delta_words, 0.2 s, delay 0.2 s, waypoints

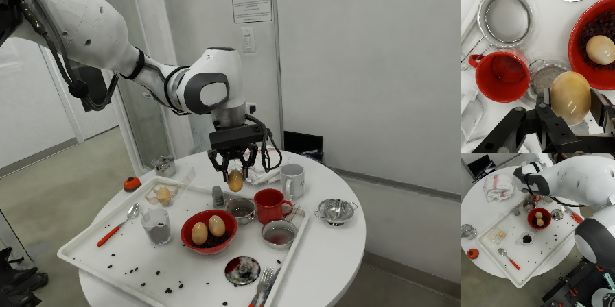R -44 432 680, -2 100 -1, -99 -2 -15, 41. Camera 620, -6 46 88, 99 13 0

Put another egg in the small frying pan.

R right 50 down 20 near 30 cw 1 tipright 1 close 40
